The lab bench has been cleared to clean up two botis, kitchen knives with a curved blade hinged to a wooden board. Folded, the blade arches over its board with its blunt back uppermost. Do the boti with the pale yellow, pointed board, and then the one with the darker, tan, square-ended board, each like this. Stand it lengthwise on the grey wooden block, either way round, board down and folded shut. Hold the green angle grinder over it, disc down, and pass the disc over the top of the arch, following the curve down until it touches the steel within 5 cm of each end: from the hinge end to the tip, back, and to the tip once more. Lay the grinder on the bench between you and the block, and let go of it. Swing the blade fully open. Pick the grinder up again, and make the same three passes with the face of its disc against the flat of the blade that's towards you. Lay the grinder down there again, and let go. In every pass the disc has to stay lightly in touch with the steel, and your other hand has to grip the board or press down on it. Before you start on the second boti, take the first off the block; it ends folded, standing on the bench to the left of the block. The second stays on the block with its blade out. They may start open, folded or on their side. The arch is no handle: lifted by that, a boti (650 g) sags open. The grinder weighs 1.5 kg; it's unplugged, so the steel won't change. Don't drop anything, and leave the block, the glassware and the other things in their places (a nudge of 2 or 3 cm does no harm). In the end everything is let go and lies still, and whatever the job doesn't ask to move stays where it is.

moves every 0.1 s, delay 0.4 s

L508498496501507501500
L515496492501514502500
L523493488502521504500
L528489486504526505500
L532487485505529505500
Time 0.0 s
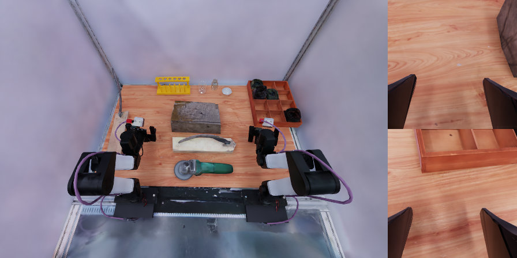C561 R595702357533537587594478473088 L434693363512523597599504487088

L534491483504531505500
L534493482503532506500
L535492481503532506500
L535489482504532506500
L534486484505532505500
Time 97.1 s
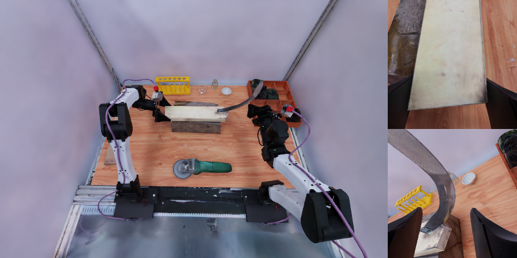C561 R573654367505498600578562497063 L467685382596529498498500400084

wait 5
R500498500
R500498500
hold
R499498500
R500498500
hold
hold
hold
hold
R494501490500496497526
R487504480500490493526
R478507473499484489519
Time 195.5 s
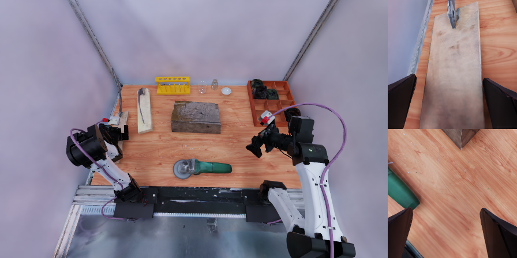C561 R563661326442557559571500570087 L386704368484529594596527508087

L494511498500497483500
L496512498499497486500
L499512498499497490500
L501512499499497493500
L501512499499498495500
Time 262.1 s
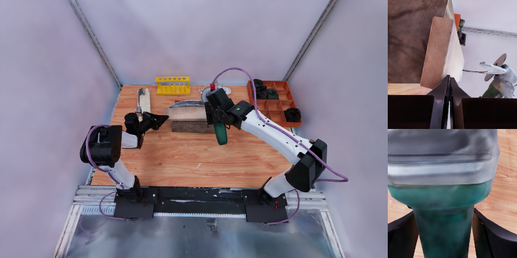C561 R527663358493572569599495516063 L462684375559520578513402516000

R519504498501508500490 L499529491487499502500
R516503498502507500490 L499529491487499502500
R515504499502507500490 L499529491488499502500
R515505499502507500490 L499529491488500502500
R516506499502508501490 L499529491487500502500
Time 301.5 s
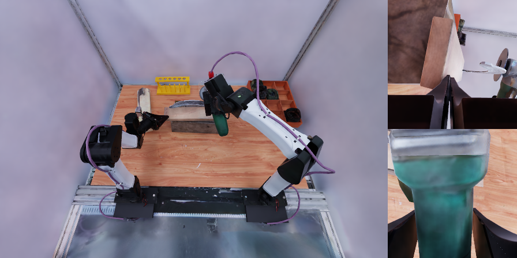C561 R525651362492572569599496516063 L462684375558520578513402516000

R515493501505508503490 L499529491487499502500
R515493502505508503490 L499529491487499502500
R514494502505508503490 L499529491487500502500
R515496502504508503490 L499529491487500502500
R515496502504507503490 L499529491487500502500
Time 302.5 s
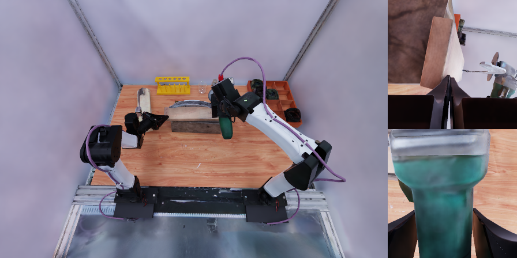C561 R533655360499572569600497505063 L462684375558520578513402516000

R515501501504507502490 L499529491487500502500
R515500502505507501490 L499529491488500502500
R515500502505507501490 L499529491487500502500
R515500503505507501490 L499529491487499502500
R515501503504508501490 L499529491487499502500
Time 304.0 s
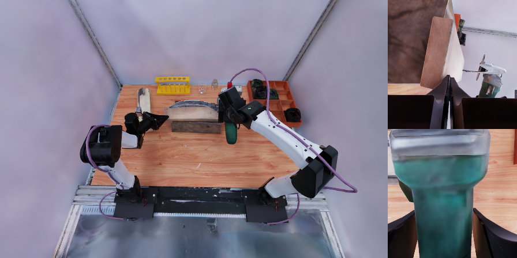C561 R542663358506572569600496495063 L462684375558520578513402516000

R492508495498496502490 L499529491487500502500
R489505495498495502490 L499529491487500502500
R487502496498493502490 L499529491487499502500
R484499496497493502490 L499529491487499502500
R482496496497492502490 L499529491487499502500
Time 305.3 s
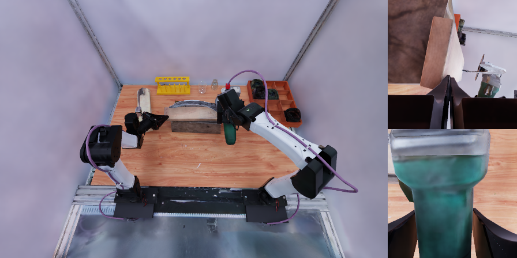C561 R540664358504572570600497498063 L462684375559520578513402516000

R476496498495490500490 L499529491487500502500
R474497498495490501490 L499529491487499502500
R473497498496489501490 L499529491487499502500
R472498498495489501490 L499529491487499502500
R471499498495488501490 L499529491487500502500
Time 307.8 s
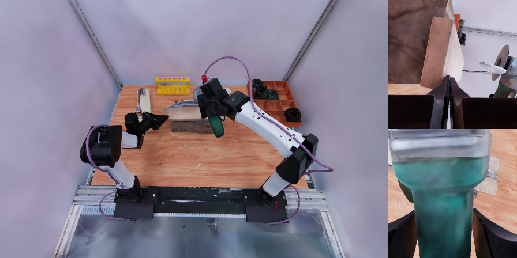C561 R518655362485571568597496525063 L462684375558520579513402516000

R463502497497486504490 L499529491487500502500
R463503496497486505490 L499529491487500502500
R464503496497486505490 L499529491487500502500
R464502497497487505490 L499529491488500502500
R462502497497487505490 L499529491487499502500
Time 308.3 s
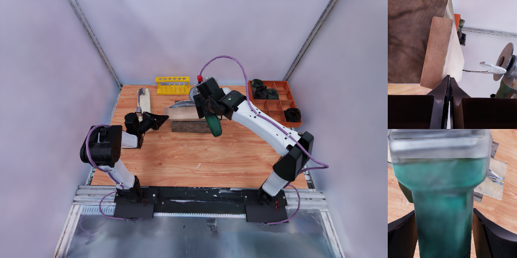C561 R514655363482571568595496530063 L462684375558520579513402516000

R465502497497488505490 L499529491487499502500
R466503495496487505490 L499529491487499502500
R466503494496487504490 L499529491487500502500
R464504494496487504490 L499529491487500502500
R463505493496487504490 L499529491487500502500
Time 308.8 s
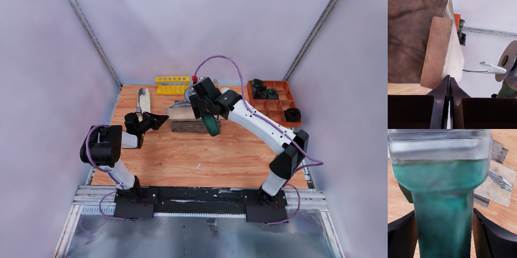C561 R510655363478572566593496535063 L462684375558520579513402516000

R463505491495487504490 L499529491487500502500
R464506491495487504490 L499529491487499502500
R464506491494486504490 L499529491487499502500
R465507489494486503490 L499529491487499502500
R467507489494487503490 L499529491487500502500
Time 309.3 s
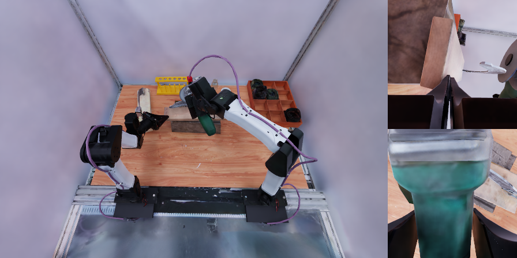C561 R505656363475571565592496540063 L462684375558520579513402516000

R467508489494487503490 L499529491487500502500
R466508489494487503490 L499529491487500502500
R465508489493486503490 L499529491487499502500
R465508489493486504490 L499529491487499502500
R466508488493486503490 L499529491487499502500
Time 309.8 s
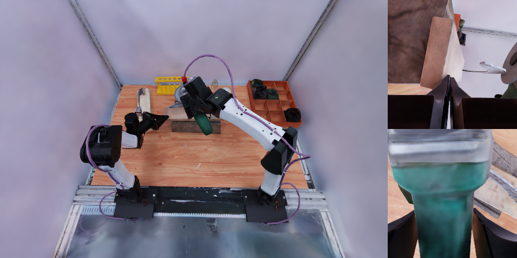C561 R500655364472571564590495544063 L462684375558520579513402516000

R468507487494487503490 L499529491487500502500
R468507487494487503490 L499529491487500502500
R467506487494487503490 L499529491487500502500
R468506487494487503490 L499529491487500502500
R469506488494487504490 L499529491487499502500
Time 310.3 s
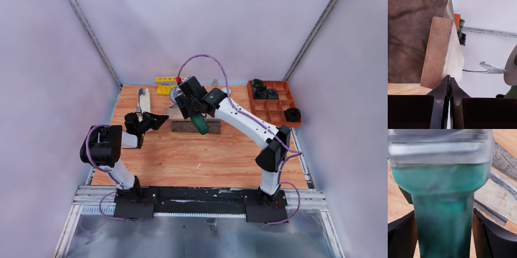C561 R495656364469572562587495549063 L462684375558520579513402516000

R470506488494487504490 L499529491487499502500
R470505489495488504490 L499529491487499502500
R469505490495488505490 L499529491487500502500
R468504490496488505490 L499529491487500502500
R469503490496488505490 L499529491487500502500
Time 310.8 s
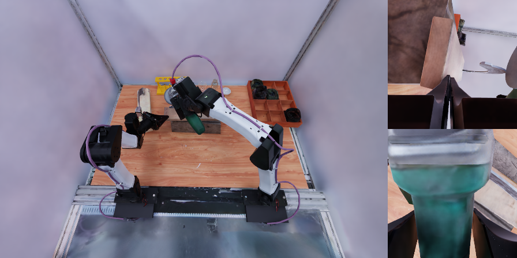C561 R490657364466572560584495554063 L462684375558520579513402516000

R468503491496488505490 L499529491487500502500
R467503491496488506490 L499529491487499502500
R467502491496488506490 L499529491487499502500
R471500490496488506490 L499529491487499502500
R471500491497488506490 L499529491487500502500
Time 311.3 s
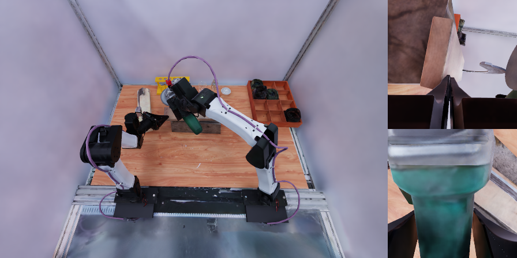C561 R485659365464572559582495557063 L462684375558520579513402516000

R473500490497489506490 L499529491487500502500
R472500491497489506490 L499529491487500502500
R472500491497489507490 L499529491487500502500
R477497492497491506490 L499529491487499502500
R484493491497493506490 L499529491487499502500
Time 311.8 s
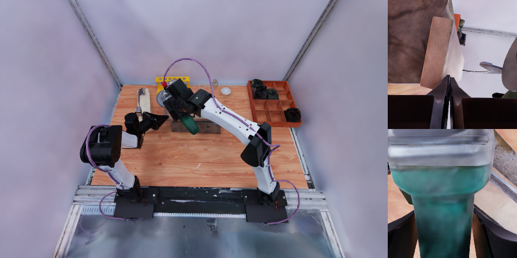C561 R481662365462573556579495561063 L462684375558520579513402516000

R490489492497495505490 L499529491487499502500
R493487492498497505490 L499529491487500502500
R497486493498498505490 L499529491487500502500
R500484494498499504490 L499529491487500502500
R504483494498501504490 L499529491487500502500
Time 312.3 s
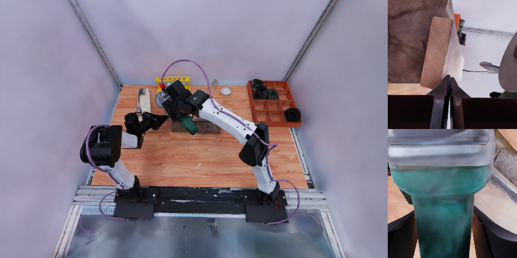C561 R479664366461573555578495562063 L462684375558520579513402516000

R507481495498502503490 L499529491488499502500
R508480494498502503490 L499529491487499502500
R510479493498503503490 L499529491487499502500
R513477493498503503490 L499529491487500502500
R517475493498504503490 L499529491487500502500
R521474492498505503490 L499529491487500502500
R524472492498506503490 L499529491487500502500
R528471492498507502490 L499529491487499502500
R531470492499507502490 L499529491487499502500
R533470492499507502490 L499529491487499502500
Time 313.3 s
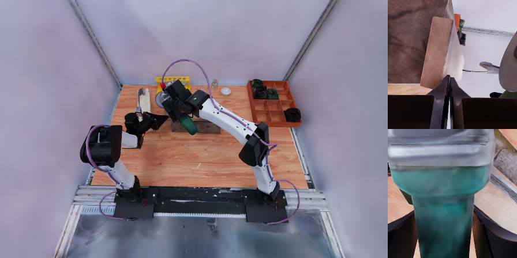C561 R479664365461573556579496561063 L462684375558520578513402516000

R530473493499507502490 L499529491487500502500
R530476494499507502490 L499529491487499502500
R528480495499506502490 L499529491487499502500
R528482494499506503490 L499529491487499502500
R527483494499506503490 L499529491487499502500
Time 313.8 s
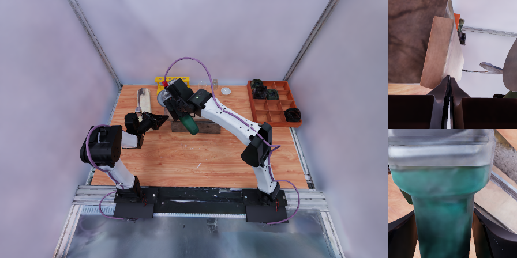C561 R482661365463573557581497558063 L462683375559520578513402516000

R527484494499506503490 L499529491487499502500
R526485496499507503490 L499529491487499502500
R526485496499507503490 L499529491487499502500
R526486497499507503490 L499529491487499502500
R524487496500506503490 L499529491487499502500
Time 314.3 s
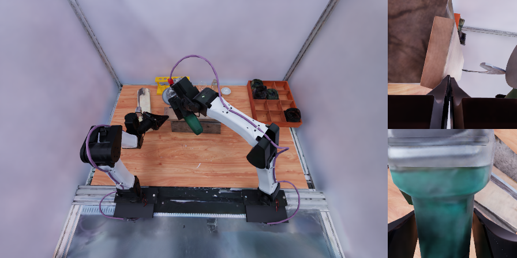C561 R488658364466573559584496554063 L462683375559520578513402516000

R525489496499506502490 L499529491487499502500
R525490496499506502490 L499529491487499502500
R524491497499506502490 L499529491487499502500
R524492496499506502490 L499529491487499502500
R524492496499506502490 L499529491487499502500
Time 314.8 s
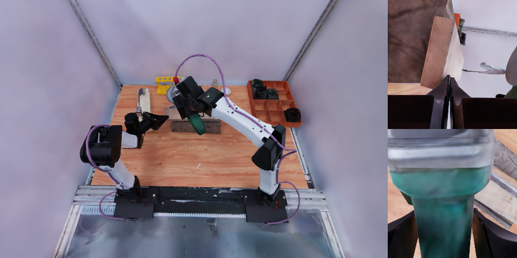C561 R493657364468572561587497549063 L462683375559520578513402516000

R524493496499506502490 L499529491487499502500
R524494496499507502490 L499529491487499502500
R525495496499507502490 L499529491487499502500
R525495497499507501490 L499529491487499502500
R523495497499506501490 L499529491487499502500
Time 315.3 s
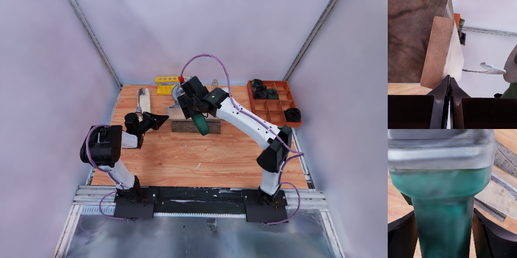C561 R498656364471572563589497545063 L462683375559520578513402516000

R523497497499506501490 L499529492487499502500
R523497496499506501490 L499529491487499502500
R523498494499506501490 L499529491487499502500
R522498495499506501490 L499529491487499502500
R522498496499507501490 L499529491487499502500
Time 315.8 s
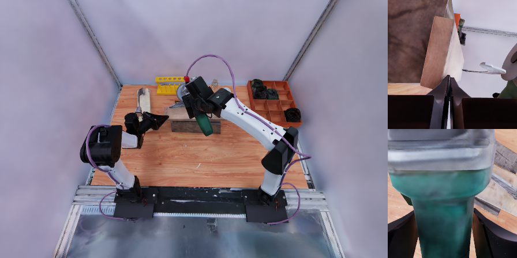C561 R503656364475572564591496540063 L462683375559520578513402516000

R522499496499507501490 L499529491487499502500
R522499497499507501490 L499529491487499502500
R523500496499507501490 L499529491487499502500
R524500497499507501490 L499529491488499502500
R523500497499507501490 L499529491487499502500
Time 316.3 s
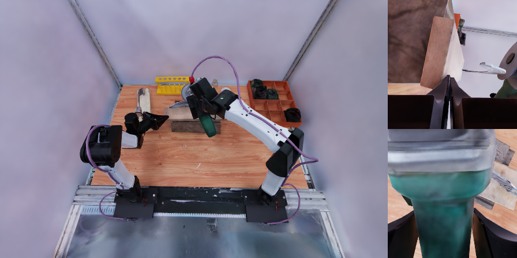C561 R508657364478573565593496536063 L462684375559520578513402516000

R522500497500507501490 L499529491487499502500
R521501497500508501490 L499529491487499502500
R521502496500508501490 L499529491487499502500
R522502496499508501490 L499529491487499502500
R522502497500508500490 L499529491487500502500
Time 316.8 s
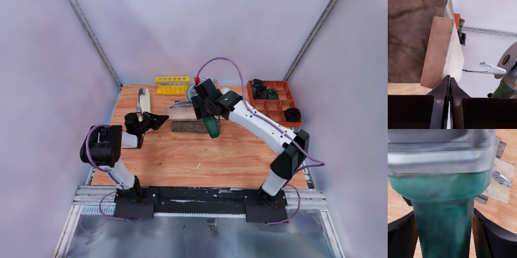C561 R513658363481573566595496531063 L462684375559520578513402516000

R523502497500508500490 L499529491487499502500
R524503497500508500490 L499529491487500502500
R524503496499508499490 L499529491487500502500
R524503497499509499490 L499529491487499502500
R522503497499508499490 L499529491487499502500
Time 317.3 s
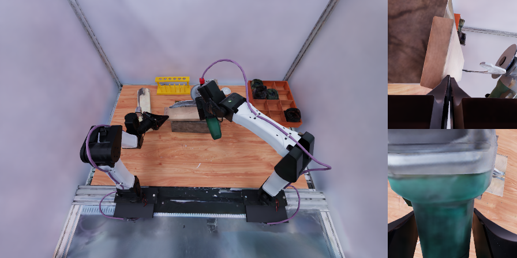C561 R517659362485573567597497526063 L462684375559520578513402516000

R523505496499508499490 L499529491487499502500
R524506495499508499490 L499529491487500502500
R525507495499508499490 L499529491487500502500
R524508496499509498490 L499529491487500502500
R524508496499509498490 L499529491488499502500
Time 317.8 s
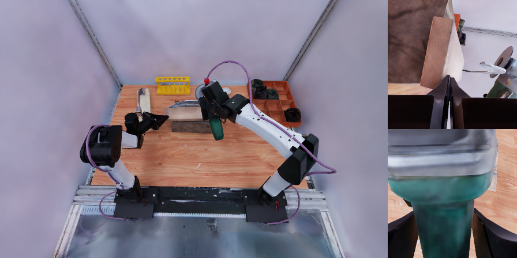C561 R521659362488572568598497520063 L462684375559520578513402516000

R522508496499508499490 L499529491487499502500
R521508494499507499490 L499529491487499502500
R521508494499507499490 L499529491487500502500
R521508494499507499490 L499529491487500502500
R517507495499506499490 L499529491487500502500
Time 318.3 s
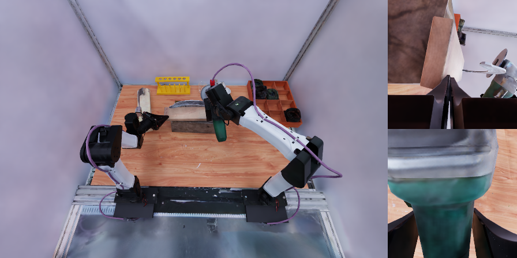C561 R527661361493573568599497514063 L462684375559520578513402516000

R517508495500506499490 L499529491487499502500
R517509496500506499490 L499529491487499502500
R518510495499507499490 L499529491487499502500
R520511495499507498490 L499529491487500502500
R520511496499507498490 L499529491487500502500
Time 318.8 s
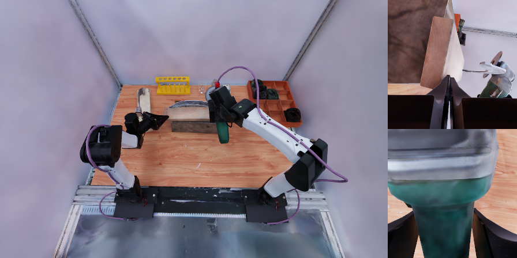C561 R531663360496573569600497508063 L462684375559520578513402516000

R519511495499507499490 L499529491487500502500
R518510495499506499490 L499529491488499502500
R517509495500506500490 L499529491487499502500
R516509496500506500490 L499529491487499502500
R514507496500506499490 L499529491487499502500
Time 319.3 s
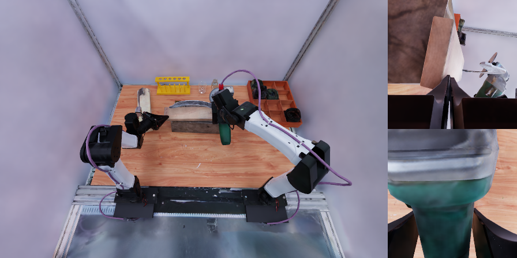C561 R535666359501573569600496503063 L462684375559520578513402516000

R514508497500506499490 L499529491487499502500
R514509497500506499490 L499529491487499502500
R515511497500506499490 L499529491487499502500
R515511497500506499490 L499529491487499502500
R510505497500503500490 L499529491487499502500
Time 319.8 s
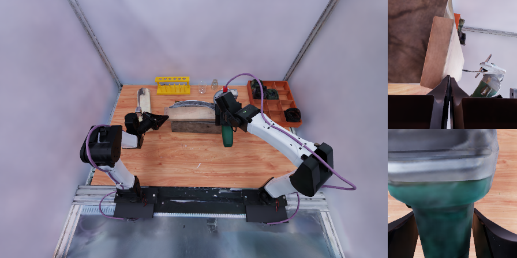C561 R539669358504573568600496499063 L462684375559520578513402516000

R503498497500501500490 L499529491487499502500
R498493498500499501490 L499529492487499502500
R495490497500497501490 L499529491487499502500
R493487498499496501490 L499529491487499502500
R491484498499495502490 L499529491487499502500
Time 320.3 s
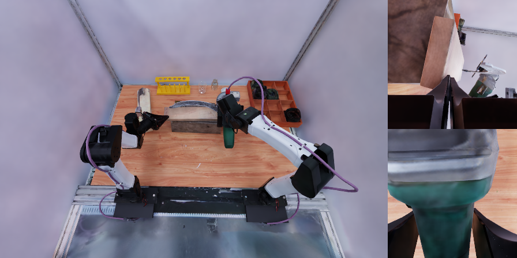C561 R542672357507573568600496495063 L462683375559520578513402516000

R488482498499494502490 L499529491487499502500
R485480498499493502490 L499529491487499502500
R483480498499493503490 L499529491487499502500
R482482497498492502490 L499529491487499502500
R481485497498492502490 L499529491487499502500
R481487497497491501490 L499529491487499502500
R480489498497491501490 L499529491487499502500
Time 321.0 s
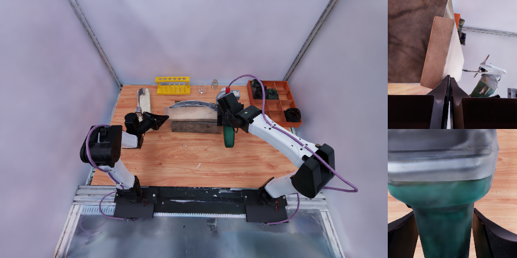C561 R541669358505573568600496496063 L462683375559520578513402516000

R480490499496491500490 L499529491487499502500
R479491500496492500490 L499529491487499502500
R478493501496492500490 L499529491487499502500
R478495500496491500490 L499529491487499502500
R479495499496491500490 L499529491487499502500
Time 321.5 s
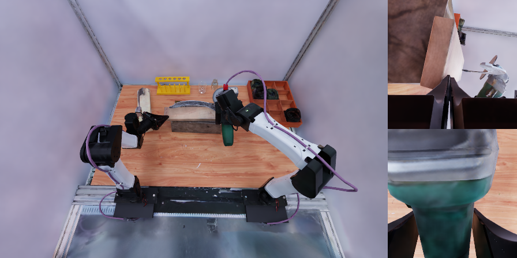C561 R538664357501572569600498502063 L462683375559520578513402516000

R478495499496491500490 L499529491487499502500
R477495500496491501490 L499529491487499502500
R476495500497490501490 L499529491487499502500
R475495500497490501490 L499529491487499502500
R475496500497490501490 L499529492487499502500
